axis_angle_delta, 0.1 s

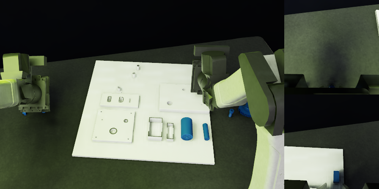R 475 -291 29, 86 -19 -47, -22 -98 0, 32. L 474 205 19, 64 -11 -76, -17 -99 0, 31. Camera -131 12 717, 65 -12 -75, -19 -98 0

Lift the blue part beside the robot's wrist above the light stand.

right position: 0.9 -0.4 0.0; rotation: -0.24 -0.82 0.52 1.0; gripper: 3.2
left rotation: -0.24 0.84 -0.48 0.1; gripper: 3.1
